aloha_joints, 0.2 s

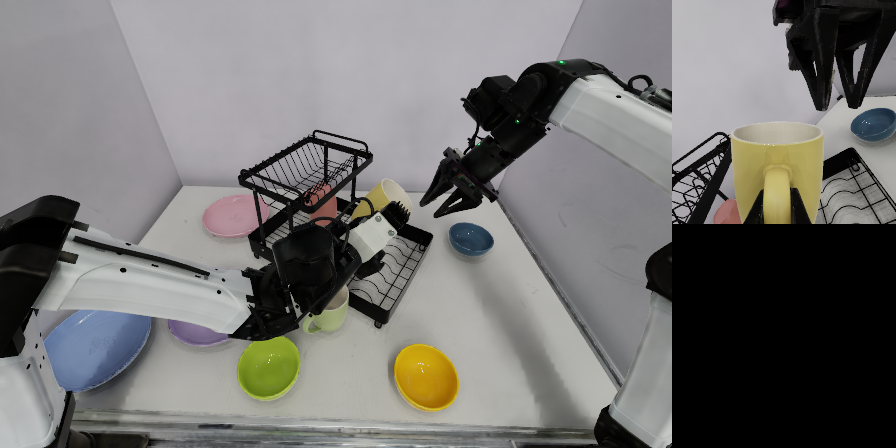R joints 22 109 118 -84 -30 39, 334 -169 270, 1 55 -84, 21 82 54, 34. L joints -67 109 65 48 -33 36, 296 -63 268, 82 -56 5, -44 -69 -57, 13. Camera -90 4 591, 76 0 -66, 2 -100 1
[-1.174, 1.911, 1.135, 0.839, -0.573, 0.633, 0.14, 0.381, 1.896, 2.065, -1.472, -0.528, 0.686, 0.36]

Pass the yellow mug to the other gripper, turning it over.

[-1.175, 1.887, 1.139, 0.779, -0.585, 0.557, 0.00, 0.387, 1.857, 2.010, -1.412, -0.521, 0.657, 0.36]
